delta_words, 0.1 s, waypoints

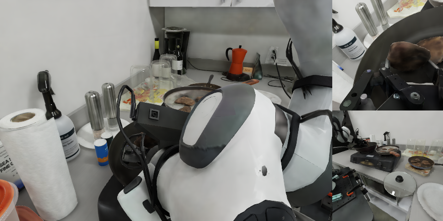R -44 304 357, -34 43 83, 92 32 22, 64. Camera 481, 0 48 88, 100 -1 0

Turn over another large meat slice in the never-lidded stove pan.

R left 8 up 1 near 2 tipaway 2 ccw 1 tipleft 2 open 24
